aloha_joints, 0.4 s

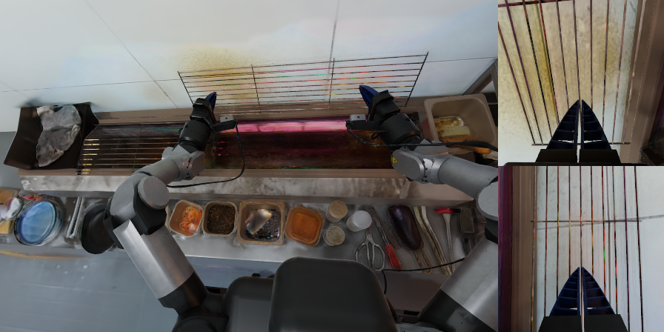R joints 80 -158 -56 -87 47 34 -10, 658 -186 246, 89 39 -23, 25 -1 97, 4. L joints 68 159 30 -85 -39 41 1, 659 316 250, 95 -15 -26, -26 2 -97, 4. Camera 146 3 1054, 29 20 -94, 6 -98 -19
[1.194, 2.768, 0.518, -1.479, -0.678, 0.708, 0.016, 0.04, 1.397, -2.755, -0.975, -1.514, 0.815, 0.595, -0.168, 0.04]

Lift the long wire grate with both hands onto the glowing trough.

[0.818, 2.601, 0.414, -1.636, -0.647, 0.264, 0.054, 0.00, 0.996, -2.613, -0.803, -1.726, 0.462, 0.263, -0.301, 0.00]
